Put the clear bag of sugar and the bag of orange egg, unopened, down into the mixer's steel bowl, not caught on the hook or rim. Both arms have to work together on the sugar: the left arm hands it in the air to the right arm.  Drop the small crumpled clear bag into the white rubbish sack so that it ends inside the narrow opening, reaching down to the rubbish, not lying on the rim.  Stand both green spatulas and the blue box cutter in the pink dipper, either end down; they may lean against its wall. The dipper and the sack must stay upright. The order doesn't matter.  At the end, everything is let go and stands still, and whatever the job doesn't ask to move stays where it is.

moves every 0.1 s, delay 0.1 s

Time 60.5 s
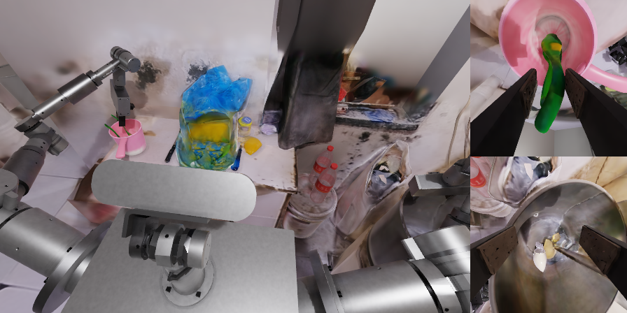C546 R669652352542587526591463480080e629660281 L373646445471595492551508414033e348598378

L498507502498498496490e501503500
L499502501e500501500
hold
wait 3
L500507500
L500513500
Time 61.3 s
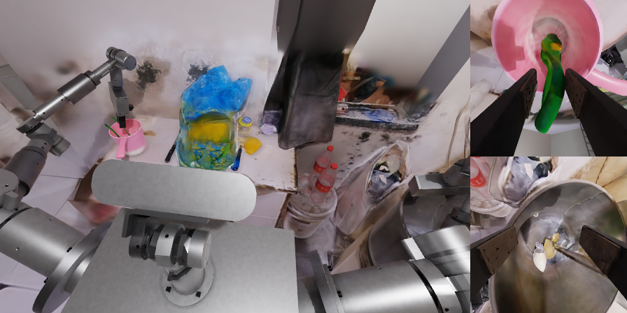C546 R669652352542587526591463480080e629660281 L372649446477597488553503416033e348599378

L499513500
L499512500
L499513500
L500510500
L500504500499500500515
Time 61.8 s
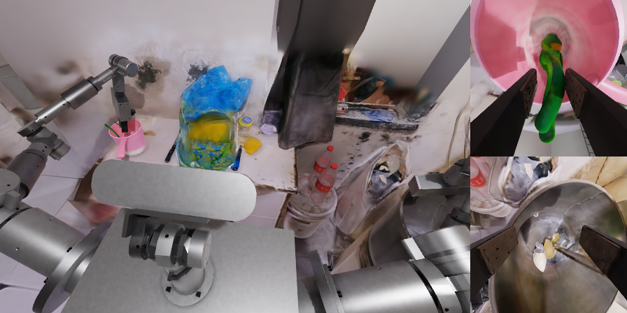C546 R669652352542587526591463480080e629660281 L372655446477597488553502415033e348602378

L500501500500500500515
L500500500500500500505
hold
hold
hold
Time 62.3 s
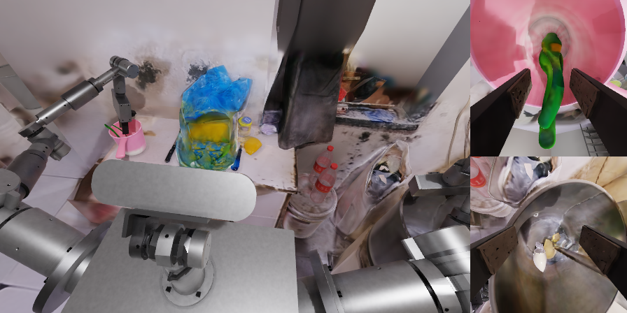C546 R669652352542587526591463480080e629660281 L372656446477597488553502415047e348602378

L500494500
L500488500
L500486501
L500491501
L500491500
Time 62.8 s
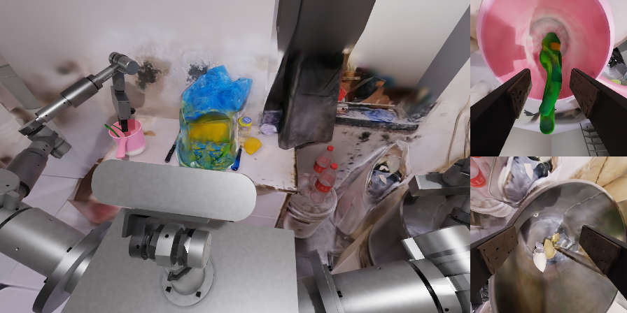C546 R669652352542587526591463480080e629660281 L372652446477597488553502415047e348601378

L500488500
L500486500
L501487500
L500487500
L500486500
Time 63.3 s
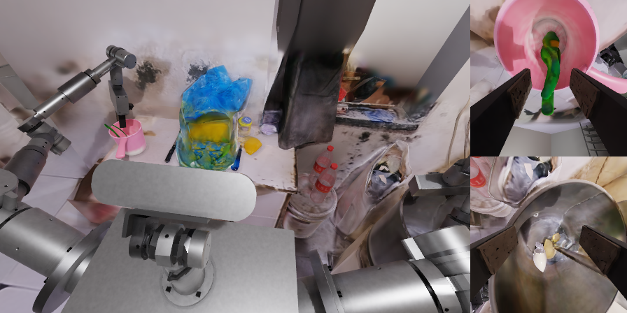C546 R669652352542587526591463480080e629660281 L372646446477596488553502415047e349598379

L500491501
L501497501
hold
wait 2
L502500500501500501500e500500500
L506500500503500505500e503501501
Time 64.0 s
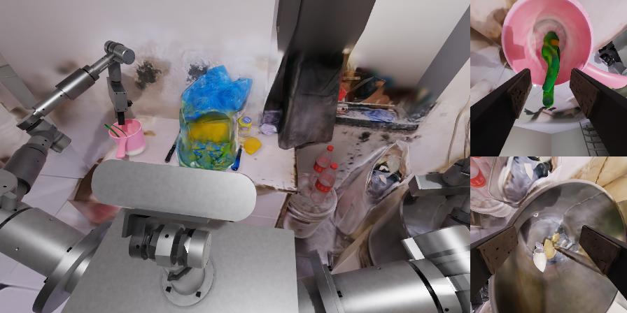C546 R669652352542587526591463480080e629660281 L372643446477597488553502415047e350597380

L513501501505499509500e508503503
L521502501508498512500e512504505
L528502500512499515500e515505505
L535502499515500515500e517505506
L540501497517501514500e519506506
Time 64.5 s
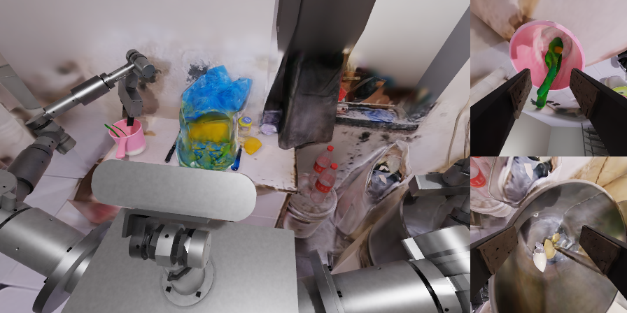C546 R669652352542587526591463480080e629660281 L382643446457590503553527420047e355598381

L546501494520503513500e521506506
L549502491522504510500e521506505
L550502487521505506500e522507505
L550502483521506504500e522506504
L547502481520506501500e520505504
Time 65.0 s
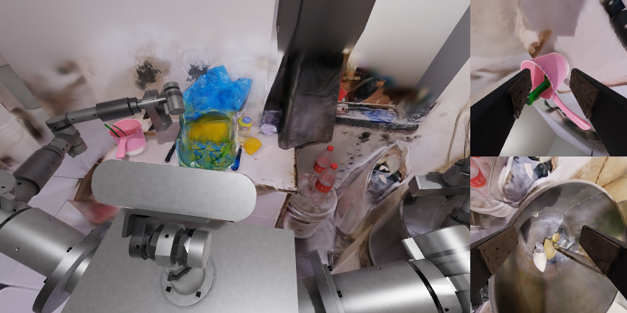C546 R669652352542587526591463480080e629660281 L407644441444573538542565436047e365602384

L542503481516507499500e517505503
L535503482513507498500e515504502
L526502485510505498500e511503501
L514501491505503498500e507502501
L505500497e502501500
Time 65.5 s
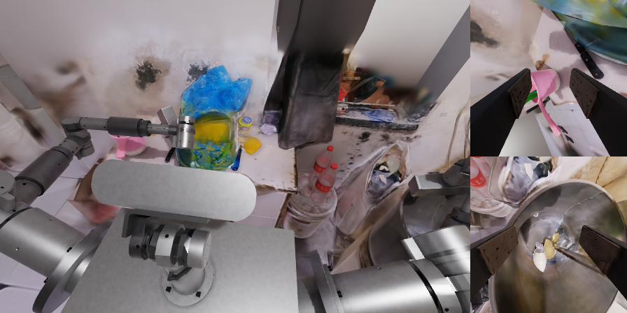C546 R669652352542587526591463480080e629660281 L426646432451562561538578451047e373604385

hold
hold
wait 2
L507504501501500498500e504504500
L524515502504500491500e509515497
L545529501508500482500e515530493
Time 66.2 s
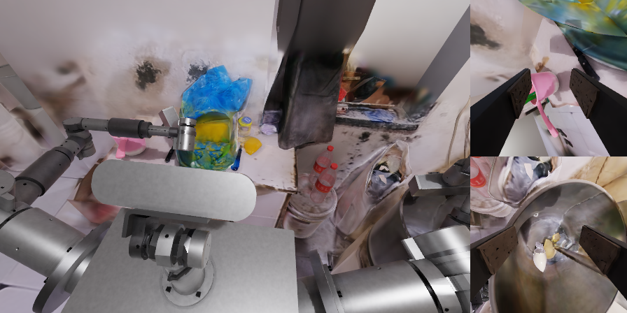C546 R669652352542587526591463480080e629660281 L430647432454562563541578453047e375607385

L563540497510500475500e521542488
L577544491509500469500e525550482
L585542484508499465500e527555475
L587537478506498463500e528556468
L583529473504497464500e527552464
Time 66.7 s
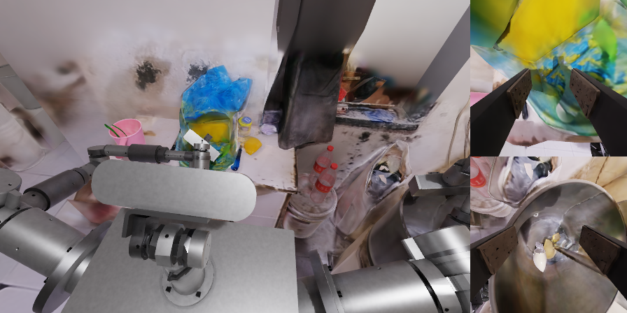C546 R669652352542587526591463480080e629660281 L469666428490566574580550466047e387629376

L574520471502496466500e525545463
L561513472501497471500e521537465
L544507478500498479500e515526471
L526503486499499487500e509515482
L509501495499499495500e503505493
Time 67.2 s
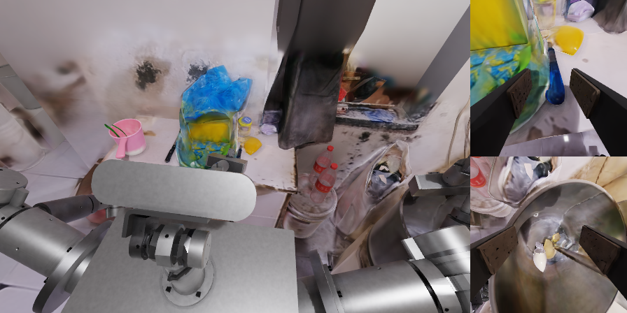C546 R669652352542587526591463480080e629660281 L502673415521561576596503472047e397649359

hold
hold
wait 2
L500505503500500500506
L501510506500500500506
L501512507
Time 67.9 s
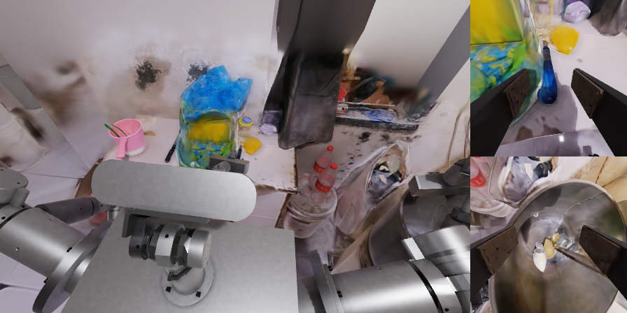C546 R669652352542587526591463480080e629660281 L503674415522561576596500473052e398650358

L500511508
L500507505
L500508503500499500500
L501511504
L501513505
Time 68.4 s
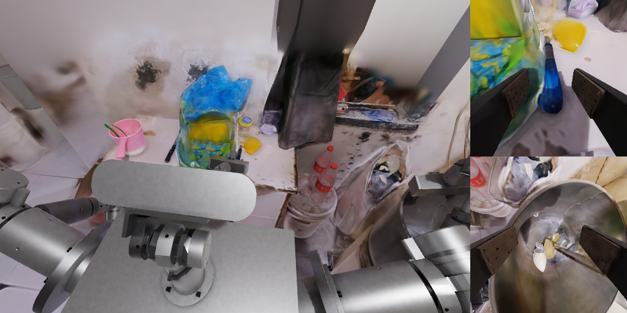C546 R669652352542587526591463480080e629660281 L503680419521561576597500474053e398650357

L500507503
L500504500
L500505500
L500504500500500500463
L500501500500500500463
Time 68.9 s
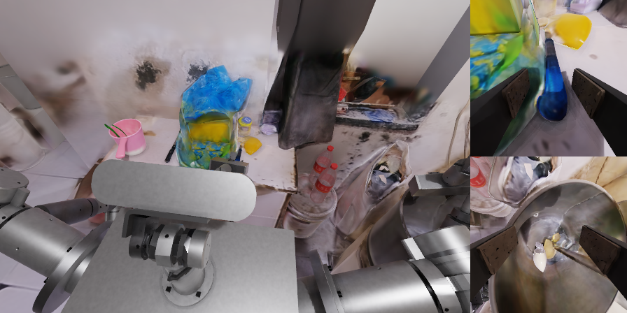C546 R669652352542587526591463480080e629660281 L503683420520561577597500474043e397651357

L500502499500500500482
L499500500500500500483
L500501499500500500483
L500501499500500500483
L499496496
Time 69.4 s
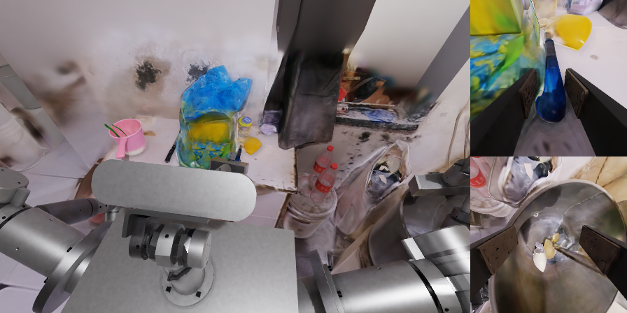C546 R669652352542587526591463480080e629660281 L503683420520560577597500474033e397651357

L498491494499500501490
L498489493
L499488492499500500490
L499489494
L499490493497500501490
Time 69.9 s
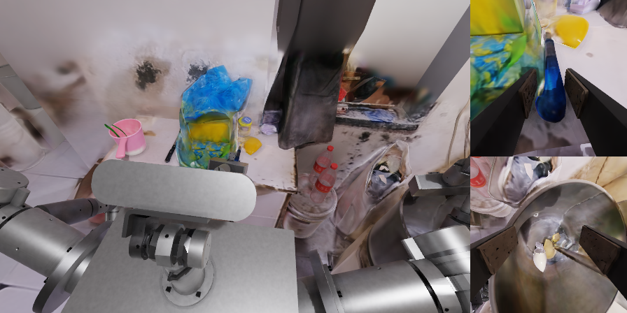C546 R669652352542587526591463480080e629660281 L502679416520562576597500474033e398651357

L498490491495500501490
L499488491495500501490
L498489491495500501490
L498489491495500501490
L498491492495500501490
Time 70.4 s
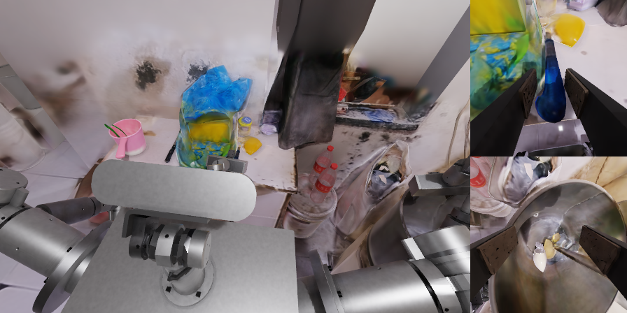C546 R669652352542587526591463480080e629660281 L500674412518569570597500475033e400650358

L499489494495501501490
L499487495494501502490
L500489496495500501490
L501494498
hold
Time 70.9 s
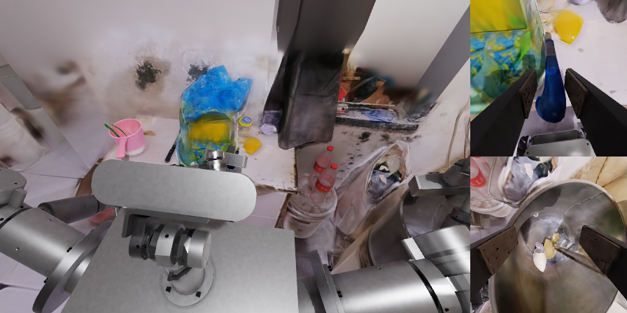C546 R669652352542587526591463480080e629660281 L499669409517576563597500474033e404648359

hold
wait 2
L499499501501501502490e500498502
L495498500501505507490e499492509
L489495501501509513490e496484517
L482491502502513519490e494476523
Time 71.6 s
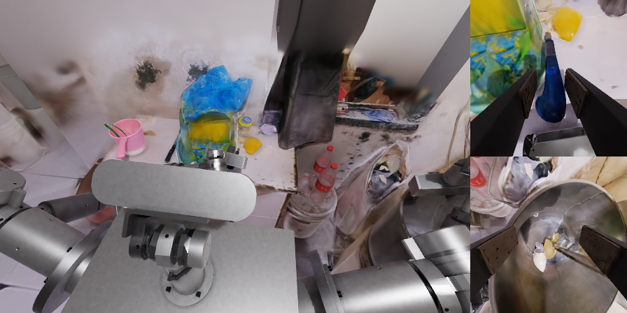C546 R669652352542587526591463480080e629660281 L498668408515577562595507469033e403645362

L475488504503516524490e493469528
L468485506502517528490e491463530
L460480508501518531490e491457531
L455476508500518533490e489452530
L449472510500516535490e490449527
